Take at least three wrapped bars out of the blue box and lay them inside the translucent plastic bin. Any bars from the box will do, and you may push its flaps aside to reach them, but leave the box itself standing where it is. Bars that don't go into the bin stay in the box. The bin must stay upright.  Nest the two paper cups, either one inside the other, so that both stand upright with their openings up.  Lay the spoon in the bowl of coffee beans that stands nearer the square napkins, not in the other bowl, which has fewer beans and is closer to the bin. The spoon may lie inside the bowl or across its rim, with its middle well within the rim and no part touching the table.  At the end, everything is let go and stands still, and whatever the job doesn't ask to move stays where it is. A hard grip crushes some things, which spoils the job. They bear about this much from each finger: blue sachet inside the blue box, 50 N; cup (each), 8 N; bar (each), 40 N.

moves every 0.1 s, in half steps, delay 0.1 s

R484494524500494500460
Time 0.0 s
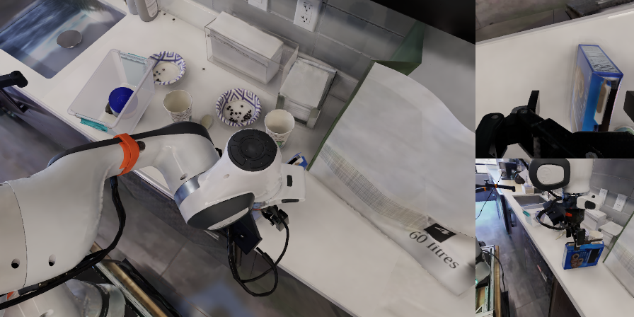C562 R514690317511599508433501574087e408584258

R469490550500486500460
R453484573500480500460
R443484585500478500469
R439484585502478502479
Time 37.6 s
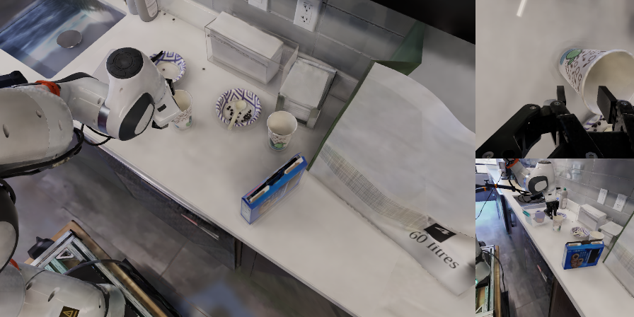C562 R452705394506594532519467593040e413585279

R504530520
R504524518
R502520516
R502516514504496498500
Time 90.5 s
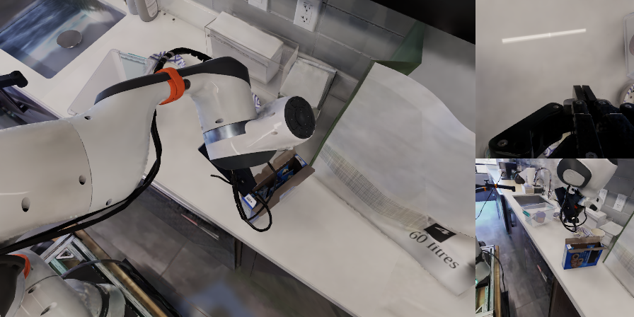C562 R490685355460586533435449556005e422585272

R551498453502528500500
R555498451500520498500
R559498451500516498500
R571498449500510498500
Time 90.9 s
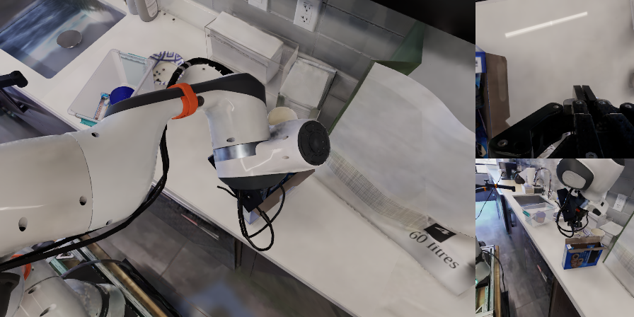C562 R499685347465585538443448564005e423585271

R577500449
R564506459
R560514463
R554518467
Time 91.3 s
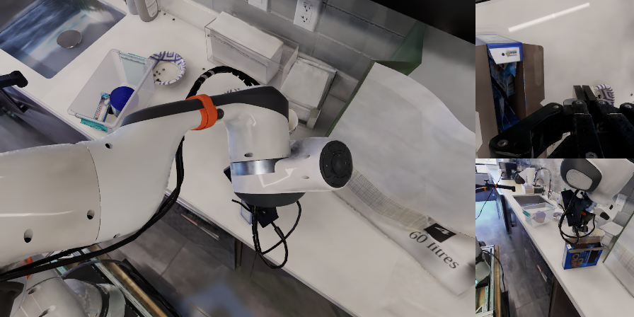C562 R507683341467585540445448565005e425586271

R550518471
R538514478
R530518484
R524520488
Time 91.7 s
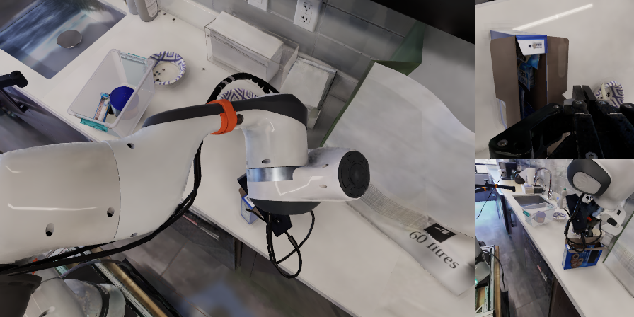C562 R513686337467586539445449566005e429587274

R520522490
R518522490
R518522488
R518520488
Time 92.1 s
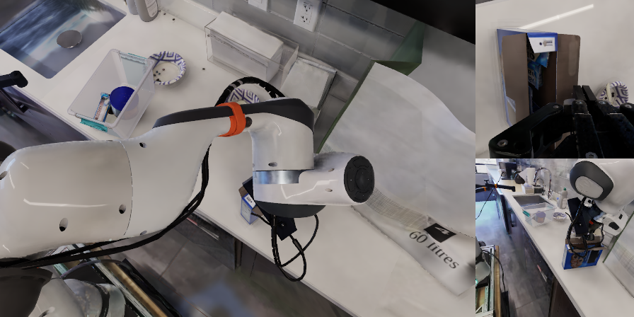C562 R515688336466586539445449566005e431588275

R520520490
R516516492
R514512494
R512508496
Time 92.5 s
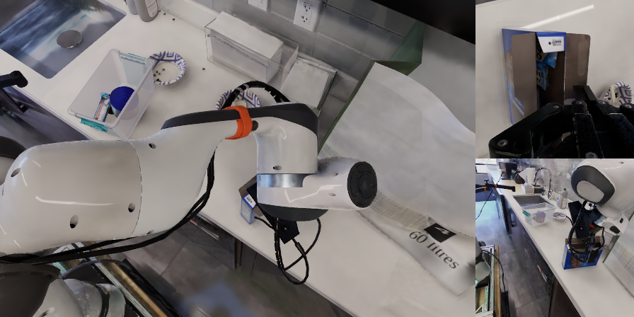C562 R516690335466586539445449566005e432588277

R510504496
R508504496
R508504496
R506504496
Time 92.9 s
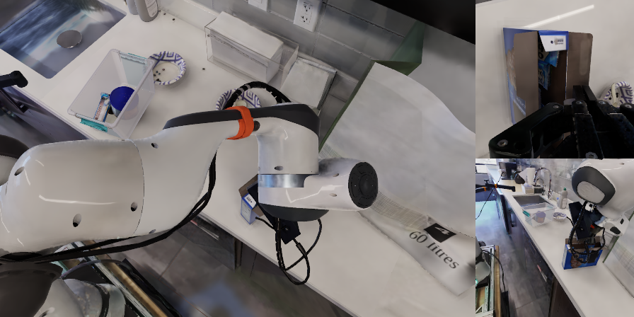C562 R517690335466586539445449565005e433589277

R506504498
R504502500
hold
hold
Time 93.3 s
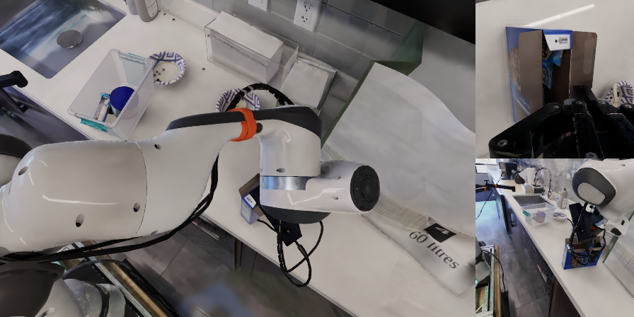C562 R518691335466586539444448565005e433589277

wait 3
R498524502
R498544504
R498546502
R500554502
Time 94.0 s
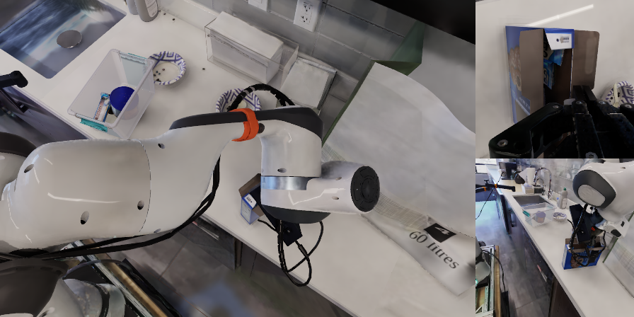C562 R518693335466585539445448565005e434589278

R498554500
R496540500
R494536500
R494532502
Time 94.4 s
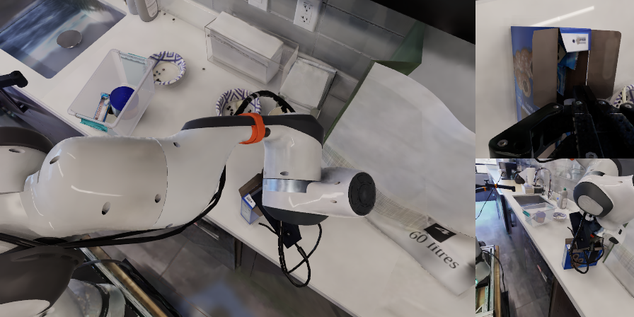C562 R518699335465585539445448565005e437591281

R494526502
R490520508
R486516512
R482512514
